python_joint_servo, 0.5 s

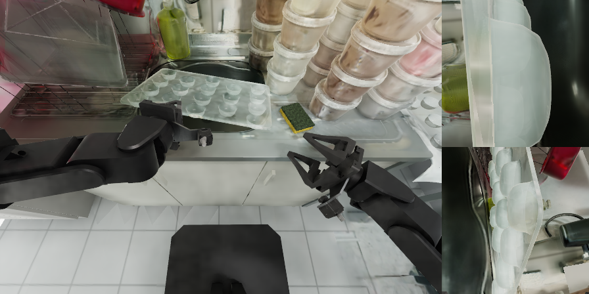R joints 21 40 10 -126 47 4 -23, 393 -146 88, 62 78 6, 12 -16 98, 64. L joints 47 -48 -79 132 -19 -10 -70, 494 127 104, 93 -19 -33, -31 10 -94, 18. Torso joints 60. Base. Camera 219 25 398, 49 0 -87, -1 -100 0
right.servo_j([0.371, 0.701, 0.170, -2.199, 0.812, 0.069, -0.393])
right.gripper.move(0.064)
left.servo_j([0.812, -0.846, -1.383, 2.306, -0.325, -0.183, -1.230])
left.gripper.move(0.018)
torso.move(0.060)
base.move(0.000, 0.000, 0.000)

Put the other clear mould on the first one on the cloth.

right.servo_j([0.129, 0.585, 0.317, -2.181, 0.849, 0.212, -0.321])
right.gripper.move(0.065)
left.servo_j([0.841, -1.053, -1.407, 2.274, -0.509, -0.054, -0.635])
left.gripper.move(0.000)
